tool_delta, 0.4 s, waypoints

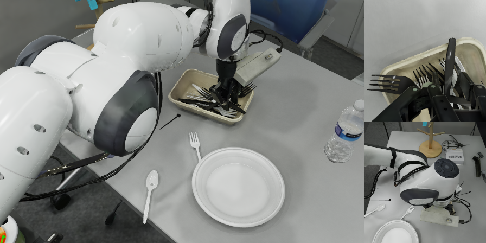R 134 786 763, 8 99 -8, -73 0 -69, 35. Camera 841, 0 75 66, 100 0 0

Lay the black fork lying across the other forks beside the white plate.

R500500500500500500466
